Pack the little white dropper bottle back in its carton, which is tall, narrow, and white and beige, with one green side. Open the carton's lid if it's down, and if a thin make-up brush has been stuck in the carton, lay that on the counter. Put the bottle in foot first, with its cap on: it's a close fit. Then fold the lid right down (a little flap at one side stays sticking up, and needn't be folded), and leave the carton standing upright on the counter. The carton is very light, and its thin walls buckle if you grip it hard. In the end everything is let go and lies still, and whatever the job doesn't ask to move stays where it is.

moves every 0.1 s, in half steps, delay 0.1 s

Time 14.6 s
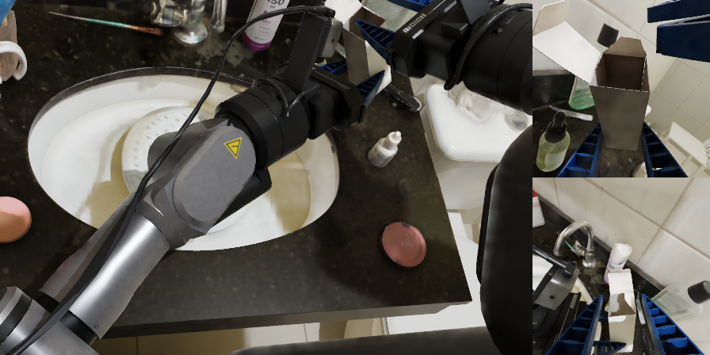C558 R567629378454555570569472567048e652614300 L576654379574506567563456435041e490647276

R517512490492490492500
R534526482483480485500
R553530487483482487500
R559536483484484491500
R550534484488488492500
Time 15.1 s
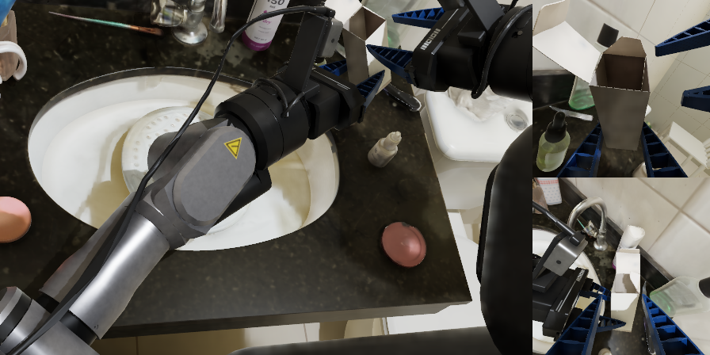C558 R573635373450566556555474579048e657609298 L576654379574506567563456435041e490647276

R550534483488490497500
R552538477487486501500
R558542478487488501500
R556542476490492506500
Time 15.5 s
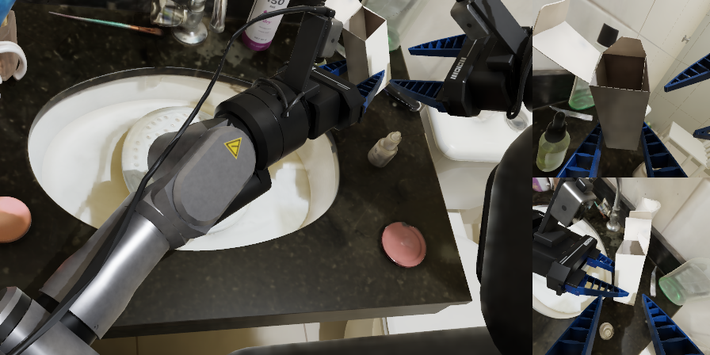C558 R582642369446571544545480587048e663606290 L576654379574506567563456435041e490647276

R555542473491492510500
R555546473489492509500
R550542476491496512500
R541536478492498514500
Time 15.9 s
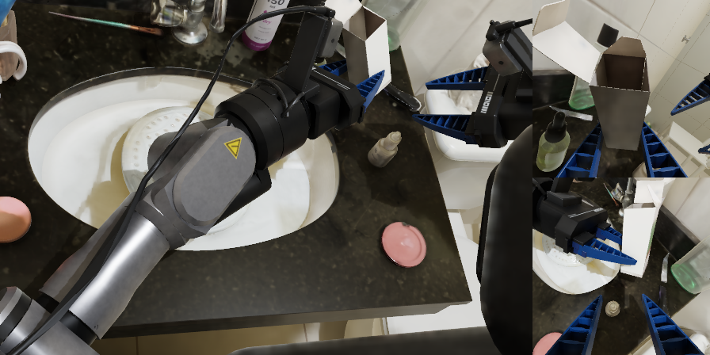C558 R592650363438570535539488592048e667607281 L576654379574506567563456435041e490647276

R534532480494498513500
R527526485495498511500e495534474
R520518489495500509500e495528482
R512514495497500510500
